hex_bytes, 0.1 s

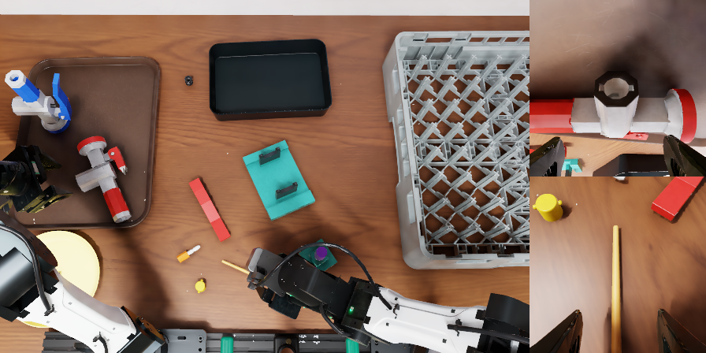R -7 857 104, -64 71 28, 40 -1 92, 44. L -401 808 282, 38 88 27, -46 -7 88, 58. Camera 898, 0 94 34, 100 0 0

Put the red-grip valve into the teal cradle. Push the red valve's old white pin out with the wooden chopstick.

8008008008008008008397FA7FF8018068068025C8
